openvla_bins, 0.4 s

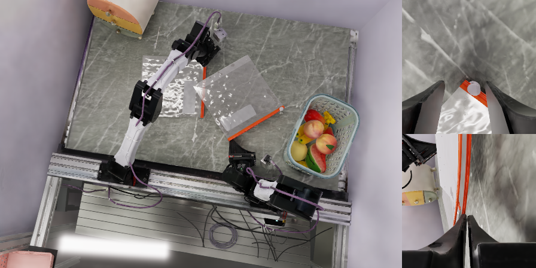R 127 34 1345, 5 -88 47, 18 47 86, 4. L 20 -329 1434, 45 -20 87, 63 76 -15, 51. Camera 1371, 0 -20 -98

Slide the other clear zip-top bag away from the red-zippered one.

128 128 128 128 128 128 0 111 143 130 129 129 128 144
